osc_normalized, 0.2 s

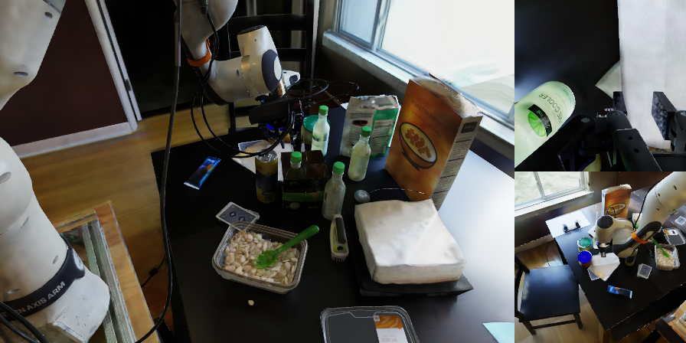R 634 234 63, 22 -16 -96, -79 55 -28, 25. Camera 157 -404 635, 38 66 -65, 85 -53 -4

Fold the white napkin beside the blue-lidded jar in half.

[-0.005, 0.000, 0.018, 0.000, 0.000, 0.000, 0.39]
